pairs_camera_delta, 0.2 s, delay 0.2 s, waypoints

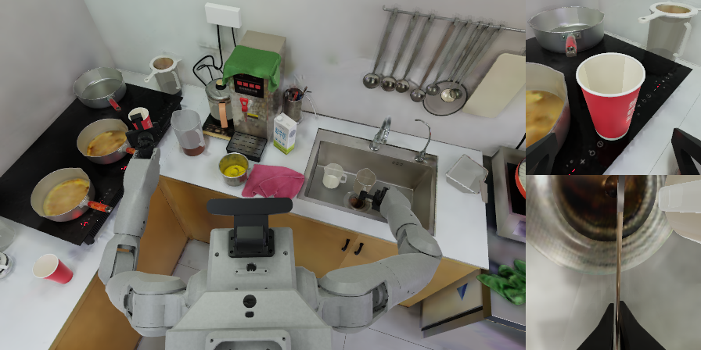R 576 151 1629, 6 27 96, 35 -91 24, 4. L -514 -200 1372, -37 -53 76, 92 -34 21, 90. Camera 1492, -1 -55 -83

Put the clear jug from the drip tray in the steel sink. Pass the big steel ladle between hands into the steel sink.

R: position x=-1 y=+1 z=+3 rotation rx=+0.2 ry=+0.2 rz=-0.9 grip=-4 | L: position x=+1 y=+0 z=-1 rotation rx=-0.1 ry=-0.1 rz=+0.0 grip=+1
